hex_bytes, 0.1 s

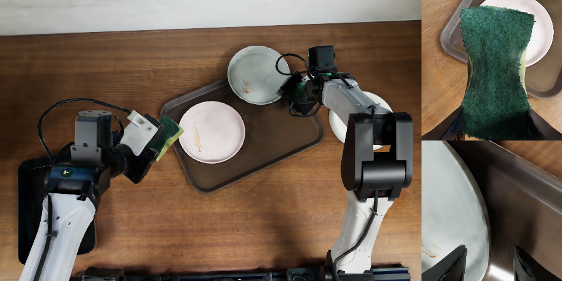R 200 887 469, -33 88 35, 67 48 -57, 36. L -143 726 254, 39 78 48, 79 -1 -62, 43. Camera 916, -1 94 35, 100 1 0

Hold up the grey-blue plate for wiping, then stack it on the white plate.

8047FB8078008008009F3800800800800800800B48
